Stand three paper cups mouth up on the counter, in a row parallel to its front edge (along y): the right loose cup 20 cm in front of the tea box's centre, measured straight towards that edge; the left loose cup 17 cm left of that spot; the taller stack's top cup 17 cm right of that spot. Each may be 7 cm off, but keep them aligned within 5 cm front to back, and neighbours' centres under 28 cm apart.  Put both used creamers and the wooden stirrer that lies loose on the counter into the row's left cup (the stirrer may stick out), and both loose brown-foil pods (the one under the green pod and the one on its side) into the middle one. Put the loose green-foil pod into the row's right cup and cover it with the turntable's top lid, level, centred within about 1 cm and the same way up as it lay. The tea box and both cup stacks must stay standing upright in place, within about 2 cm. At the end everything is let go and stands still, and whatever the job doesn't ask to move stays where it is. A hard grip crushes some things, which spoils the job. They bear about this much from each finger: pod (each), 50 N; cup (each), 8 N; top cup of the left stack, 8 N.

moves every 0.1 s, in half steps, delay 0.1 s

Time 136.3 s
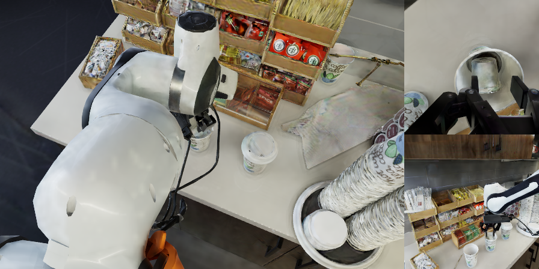C562 R494683354498600500447499585045e469578243

R451418518501510494500
R426434529498514495500
R414452534498514495500
R414468538499516493500
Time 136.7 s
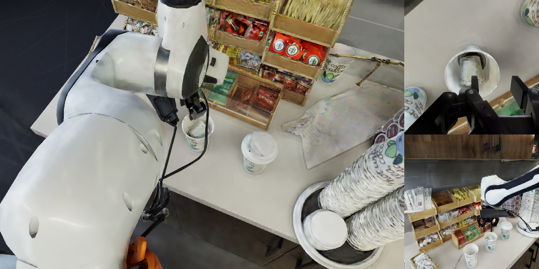C562 R485673358499600501450498587045e466577241

R419478541498516492500
R421488545498518492500
R421492550498518492500
R422500552499518493500
